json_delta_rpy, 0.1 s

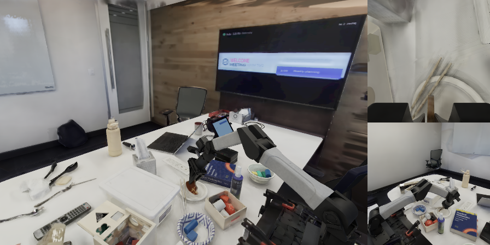R 560 -78 60, 49 38 -79, -14 -86 -49, 14. Camera 92 542 669, 62 -71 -34, -75 -66 3

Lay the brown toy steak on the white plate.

{"arm": {"position": {"x": -0.1, "y": 0.5, "z": 0.2}, "rotation": {"roll": -0.1, "pitch": -0.2, "yaw": 0.0}, "grip": 0.74}}
